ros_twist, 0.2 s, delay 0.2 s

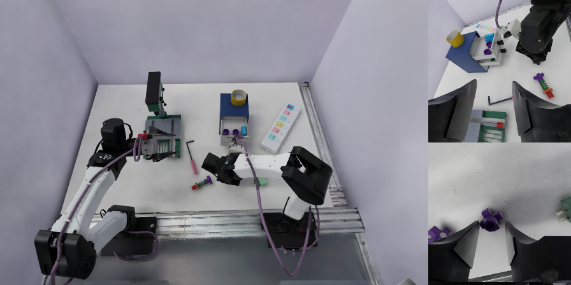R 186 -86 33, 48 -14 -87, -26 -96 1, 39. L 225 120 256, 18 -97 -14, -90 -11 -41, 55. Camera -184 -2 954, 51 -2 -86, -3 -100 1

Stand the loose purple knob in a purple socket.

right_twist: {linear: {x: 0.000, y: 0.000, z: 0.000}, angular: {x: 0.00, y: 0.00, z: 0.00}}
right_gripper: {position: 0.000}
left_twist: {linear: {x: 0.000, y: 0.000, z: 0.000}, angular: {x: 0.00, y: 0.00, z: 0.00}}
left_gripper: {position: 0.056}
